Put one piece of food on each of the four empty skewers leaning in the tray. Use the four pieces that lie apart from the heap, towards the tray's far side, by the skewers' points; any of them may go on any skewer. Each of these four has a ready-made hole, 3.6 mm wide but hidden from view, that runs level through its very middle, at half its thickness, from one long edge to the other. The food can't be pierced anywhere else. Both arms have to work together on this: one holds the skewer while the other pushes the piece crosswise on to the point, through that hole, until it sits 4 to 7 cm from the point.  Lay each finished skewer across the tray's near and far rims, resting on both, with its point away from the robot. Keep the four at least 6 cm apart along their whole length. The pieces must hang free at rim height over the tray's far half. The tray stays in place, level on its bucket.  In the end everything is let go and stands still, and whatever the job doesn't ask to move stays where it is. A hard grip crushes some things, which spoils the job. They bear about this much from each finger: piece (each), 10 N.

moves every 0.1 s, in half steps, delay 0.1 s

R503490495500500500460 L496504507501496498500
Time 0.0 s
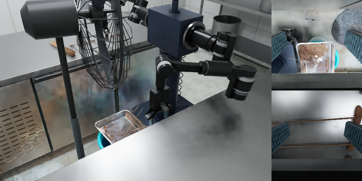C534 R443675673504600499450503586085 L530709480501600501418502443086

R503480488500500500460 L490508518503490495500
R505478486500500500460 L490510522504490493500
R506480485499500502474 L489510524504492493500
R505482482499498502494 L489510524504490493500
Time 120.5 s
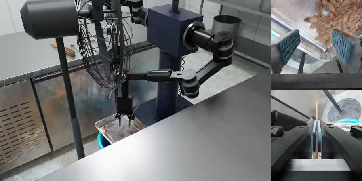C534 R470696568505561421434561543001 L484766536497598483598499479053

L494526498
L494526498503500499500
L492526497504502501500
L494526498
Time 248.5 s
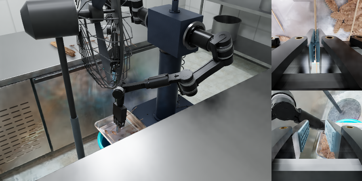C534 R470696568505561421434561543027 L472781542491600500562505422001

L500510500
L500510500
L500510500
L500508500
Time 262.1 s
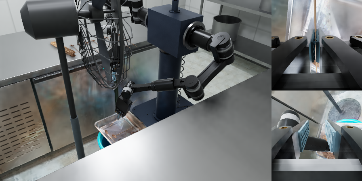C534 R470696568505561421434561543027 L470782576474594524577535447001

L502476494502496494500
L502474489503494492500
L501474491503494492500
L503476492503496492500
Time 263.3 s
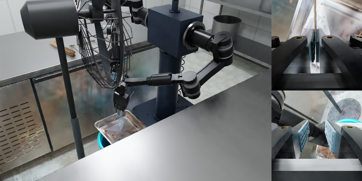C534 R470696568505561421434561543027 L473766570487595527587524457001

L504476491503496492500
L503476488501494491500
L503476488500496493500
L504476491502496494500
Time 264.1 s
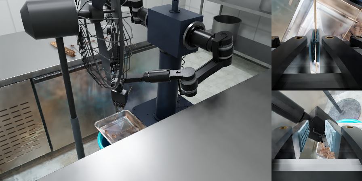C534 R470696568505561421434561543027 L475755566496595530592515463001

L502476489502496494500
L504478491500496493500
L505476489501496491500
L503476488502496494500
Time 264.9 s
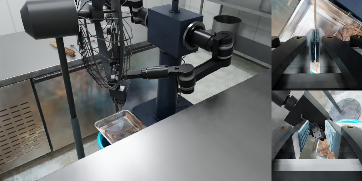C534 R470696568505561421434561543027 L477745561504595532595506469001

L504476491501494496500
L504476491501496496500
L503476488501496496500
L502476489501496496500
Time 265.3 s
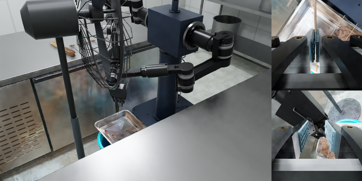C534 R470696568505561421434561543027 L478740558507594533596503472001

L504476491499496497500
L503474492501494498500
L503474492
L501476491500496500500
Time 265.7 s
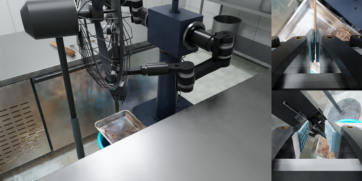C534 R470696568505561421434561543027 L478734557508594534597501475001

L501476491500494500500
L503474492500494500500
L502474494499494502500
L501474496499494504500
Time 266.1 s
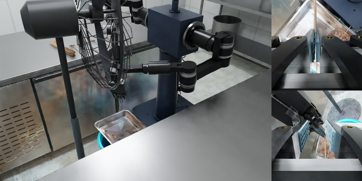C534 R470696568505561421434561543027 L479729555506594534598501479001

L498474496498494506500
L498474496498494506500
L498474499499494509500
L497474501499494512500
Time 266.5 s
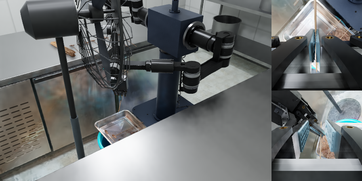C534 R470696568505561421434561543027 L479723555501594533598505483001

L497474501498494511500
L495474504497494515500
L493476510499494519500
L493478507498492518500
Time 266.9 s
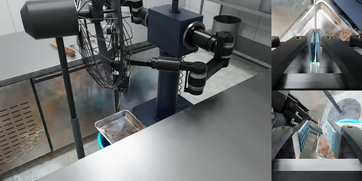C534 R470696568505561421434561543027 L478718556489594532598515488001

L491476506497494515500
L491474506499496516500
L491478503500494514500
L488480504498496511500
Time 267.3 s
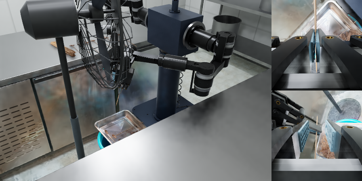C534 R470696568505561421434561543027 L476713558477593530596527492001

L483478503499498509500
L486480503500498507500
L486482500
L481480499
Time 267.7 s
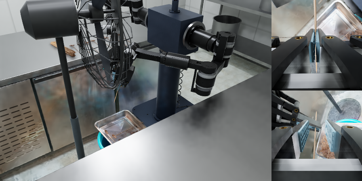C534 R470696568505561421434561543027 L473709559471591529594532494001

L481480499
L483482500
L483482500
L483480500
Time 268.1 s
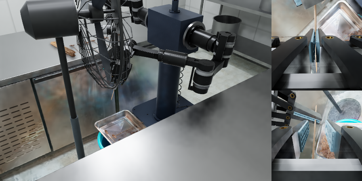C534 R470696568505561421434561543027 L468704558470591529594533494001

L490488500
hold
hold
hold
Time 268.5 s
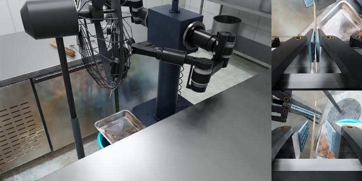C534 R470696568505561421434561543027 L467702558470591529594533494001

R500500500500500500493 L499502502
R498500499500500500493 L498504503
R500500500500500500486 L496502502
R500500500500500500488 L496502502
R499500502500500500489 L497504501
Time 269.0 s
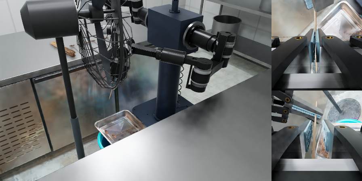C534 R470696568505561421434561543013 L466702559470591529594533494001

R500500500500500500494 L497504501
hold
hold
hold
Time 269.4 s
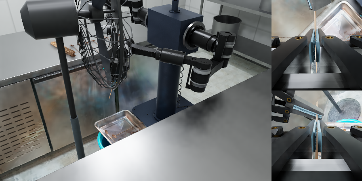C534 R470696568504561421434561543001 L466703559470591529594533494001

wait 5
L500500500500500500528
L500500500500500500528
L500500500500500500521
hold
hold
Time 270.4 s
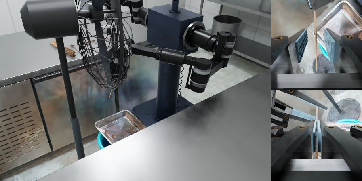C534 R470696568504561421434561543001 L466703559470591529594533494028

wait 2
L508492498
L516484494
L517484492
L520490492
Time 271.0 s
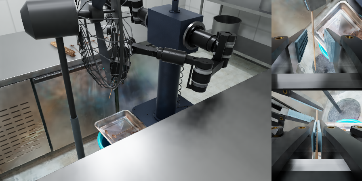C534 R470696568504561421434561543001 L468701558470591529594533494028

L524494492
L521496495
L519500496
L524504497
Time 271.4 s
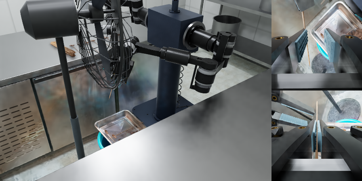C534 R470696568504561421434561543001 L472700557470591529594533494028

L524504497
L522508496498502499500
L523512494495504497500
L521512495495504497500
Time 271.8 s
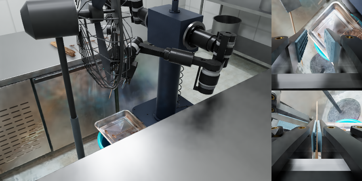C534 R470696568504561421434561543001 L477701556471591528594532493028

L521514495496506495500
L520518492493510493500
L517516492493510493500
L516518494491510492500
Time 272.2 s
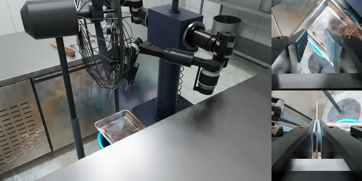C534 R470696568504561421434561543001 L482705555476594525595528486028

L516522494490512490500
L515522496490514490500
L513522495490514490500
L514522493491514492500
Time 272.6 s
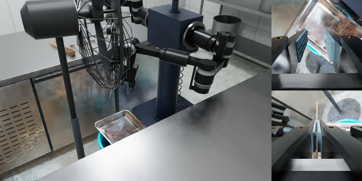C534 R470696568504561421434561543001 L485709553485597520595520475028

L513522495492514490500
L512524493492514490500
L512524493491514492500
L511524495493514493500
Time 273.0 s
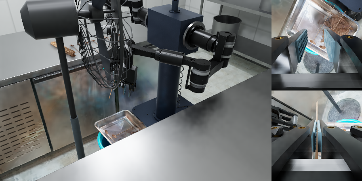C534 R470696568504561421434561543001 L488714551494599515593511464028

L509524497493514493500
L511526495494514491500
L509524497496516492500
L508524496494514494500
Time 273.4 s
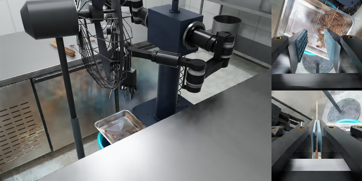C534 R470696568504561421434561543001 L491720550501599510588504453028

L507526497494514494500
L505526496494514494500
L504526498496514495500
L503528499497514498500
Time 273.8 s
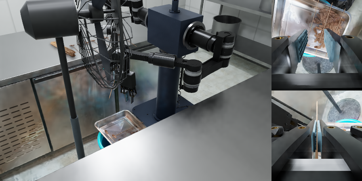C534 R470696568504561421434561543001 L492725549507600506582498444028

L504526498497514498500
L501526498498514496500
L498528499497514498500
L500526500497514498500
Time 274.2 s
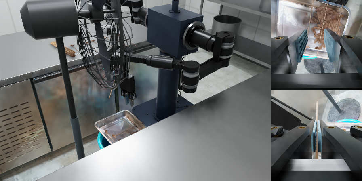C534 R470696568504561421434561543001 L492731549509600502576494435028

L498526499498514499500
L497528501498514499500
L497526501498512499500
L494526501499512502500
